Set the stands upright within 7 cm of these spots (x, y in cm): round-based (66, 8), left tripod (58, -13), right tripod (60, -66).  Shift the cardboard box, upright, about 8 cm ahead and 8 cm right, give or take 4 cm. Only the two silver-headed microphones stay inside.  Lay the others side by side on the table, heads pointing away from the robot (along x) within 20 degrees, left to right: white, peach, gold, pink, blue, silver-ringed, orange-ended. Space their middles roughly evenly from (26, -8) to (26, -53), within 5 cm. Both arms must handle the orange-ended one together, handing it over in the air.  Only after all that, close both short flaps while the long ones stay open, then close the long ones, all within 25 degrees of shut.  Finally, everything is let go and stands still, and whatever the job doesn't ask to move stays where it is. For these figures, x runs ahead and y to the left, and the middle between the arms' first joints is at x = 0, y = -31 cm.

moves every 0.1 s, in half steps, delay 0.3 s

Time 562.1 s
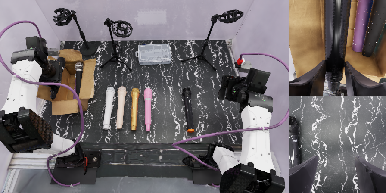C560 R588665351505568573600501492061 L393661359476589538597521513032

L496492518507500502490
L499496511
L500498506
hold
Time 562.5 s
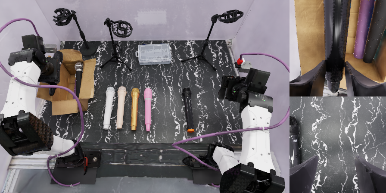C560 R588665351505568573600501492061 L392658362474586544597522514032

hold
hold
L515500496
L530500494499502496490
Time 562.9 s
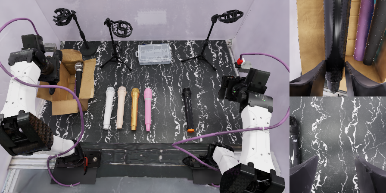C560 R588665351505569573600501492061 L392658362474586545597522514032

L559500489500502494490
L579500479499502490490
L589500470499500488490
L593504459496496486490
L589514452493494487490
L590520449491494488490
